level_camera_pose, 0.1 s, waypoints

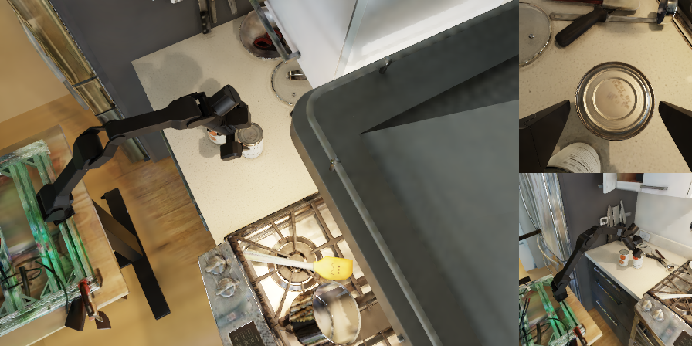R -43 1351 539, 59 81 3, 5 0 -100, 86. Camera 1466, 0 95 30, 100 0 0
R489838385559581503505500400086

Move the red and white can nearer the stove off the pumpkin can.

R490839385559581503506500400086
